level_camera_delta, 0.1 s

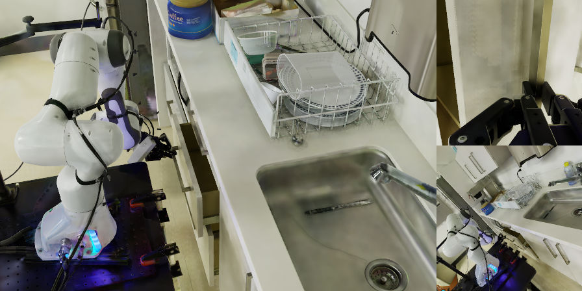R -175 1412 1499, 75 64 19, -62 77 -16, 18. Camera 1139, 0 67 74, 100 0 0

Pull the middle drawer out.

R411500478499501501483
